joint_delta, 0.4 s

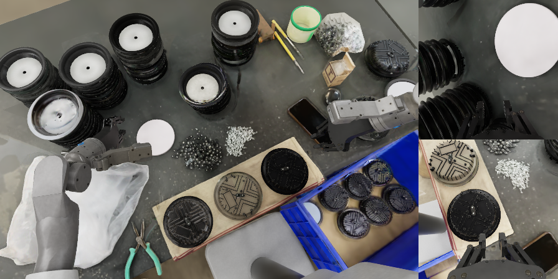R joints 128 79 -125 -119 58 39 51, 354 -174 141, 17 57 -80, 96 -27 1, 20. L joints -96 56 106 -73 -8 -16 -37, 627 277 86, 57 -41 -71, -63 34 -70, 31. Camera 267 159 790, 30 -12 -95, -41 -91 -1

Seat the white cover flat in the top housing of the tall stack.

R500500500500500500500501 L582436461594591395590501
